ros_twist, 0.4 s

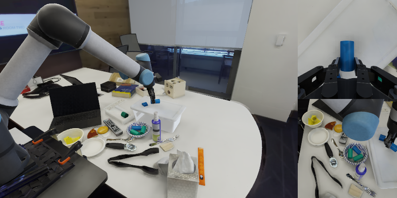R 734 -179 172, 13 -13 -98, -71 -70 0, 27. Camera -47 -660 653, 74 49 -46, 53 -85 -4

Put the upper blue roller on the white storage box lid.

twist: {linear: {x: -0.002, y: 0.000, z: -0.001}, angular: {x: -0.01, y: 0.00, z: 0.00}}
gripper: {position: 0.000}
